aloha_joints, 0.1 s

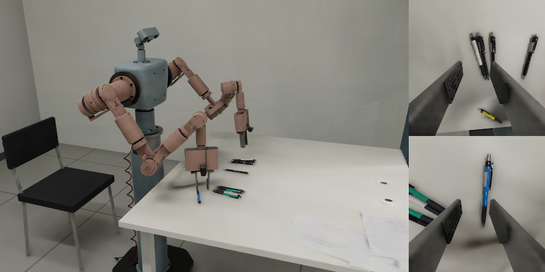R joints -59 93 74 -102 -2 131 75, 414 -244 45, 7 -11 -99, -88 -48 -1, 42. L joints -132 -89 139 -99 -31 115 -60, 488 220 97, 14 -7 -99, 0 -100 7, 42. Camera 944 -1676 852, -32 88 -34, 94 34 0
[-2.299, -1.554, 2.419, -1.727, -0.546, 2.014, -1.040, 0.51, -1.029, 1.624, 1.286, -1.788, -0.039, 2.289, 1.316, 0.52]

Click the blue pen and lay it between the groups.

[-2.297, -1.530, 2.396, -1.748, -0.565, 2.018, -1.020, 0.51, -1.029, 1.624, 1.286, -1.789, -0.039, 2.289, 1.316, 0.51]
